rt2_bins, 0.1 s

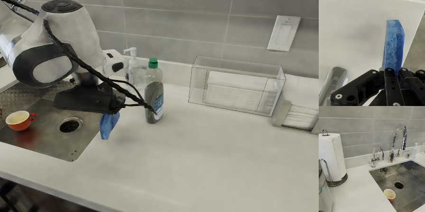R 499 -286 78, 24 0 -97, -12 99 -3, 4. Camera 72 -582 494, 76 24 -60, 30 -95 -1

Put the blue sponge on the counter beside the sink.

0 126 121 126 128 128 128 254
